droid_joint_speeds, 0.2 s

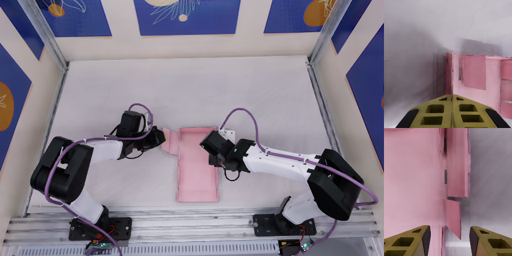R joints 52 82 45 -32 19 53, 231 -104 63, 47 7 -88, -5 -99 -10, 37. L joints -20 93 36 10 27 -40, 320 105 44, 40 -63 -67, -1 -73 68, 1. Camera -178 -5 964, 51 0 -86, -2 -100 -1

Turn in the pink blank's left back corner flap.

[-0.02, 0.03, -0.07, 0.13, -0.01, -0.04, 0.60, 0.00, 0.00, 0.00, 0.00, 0.00, 0.00, 1.00]
